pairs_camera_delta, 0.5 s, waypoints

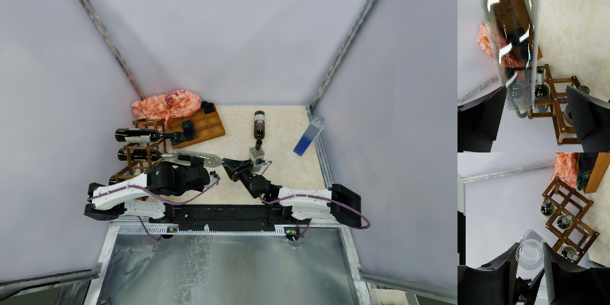R -11 41 782, -54 -73 42, -12 56 82, 31. L -170 61 742, 16 -25 96, -7 96 26, 86. Camera 973, -2 -47 -88

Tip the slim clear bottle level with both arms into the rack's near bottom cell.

R: position x=+0 y=+1 z=+1 rotation rx=+0.0 ry=-0.4 rz=-0.1 grip=-31 | L: position x=-5 y=-2 z=-2 rotation rx=+1.5 ry=-1.1 rz=-0.3 grip=+1
